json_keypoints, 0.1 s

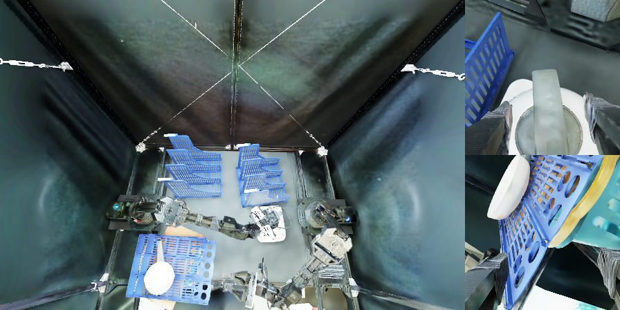R -296 5 184, 30 95 -7, 49 -21 -85, 53. L -29 -206 167, 41 -74 -54, -88 -48 -1, 43. Camera -185 17 1139, 44 -1 -90, 2 -100 2
{"right": {"points": [-331.2, -109.1, 192.4, -313.6, 12.9, 215.4, -277.9, -2.4, 153.6]}, "left": {"points": [-77.9, -116.9, 231.2, -57.0, -220.6, 166.3, -1.2, -190.5, 167.1]}}

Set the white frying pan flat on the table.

{"right": {"points": [-331.1, -109.1, 192.4, -313.1, 12.8, 215.0, -278.1, -2.3, 154.1]}, "left": {"points": [-79.2, -116.4, 223.9, -61.2, -220.9, 157.9, 0.1, -187.9, 159.1]}}
